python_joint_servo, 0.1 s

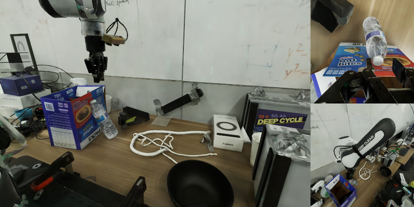R joints -20 12 48 -126 -9 137 -72, 487 265 294, 0 6 -100, -96 -27 -2, 35. Camera 1 -245 416, 84 42 -34, 44 -90 -3
arm.servo_j([-0.343, 0.207, 0.834, -2.204, -0.162, 2.385, -1.252])
arm.gripper.move(0.035)

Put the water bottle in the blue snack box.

arm.servo_j([-0.347, 0.308, 0.835, -2.212, -0.158, 2.461, -1.291])
arm.gripper.move(0.054)
